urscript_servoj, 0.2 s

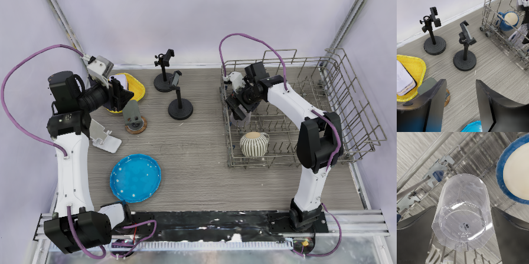R joints 19 111 91 -43 -13 -28, 418 -135 110, 35 37 -86, 76 -65 3, 76. L joints 13 67 73 -30 46 16, 340 264 342, 78 -56 -27, -57 -82 2, 40. Camera -173 32 968, 50 1 -87, -1 -100 -1
servoj([0.3319, 1.9413, 1.5923, -0.7429, -0.2207, -0.4833]) # right
rq_move(32) # right
servoj([0.2231, 1.1614, 1.2806, -0.5154, 0.7965, 0.2749]) # left
rq_move(137) # left

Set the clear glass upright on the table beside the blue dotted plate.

servoj([0.3324, 1.9304, 1.7339, -0.9312, -0.2234, -0.4803]) # right
rq_move(152) # right
rq_move(139) # left
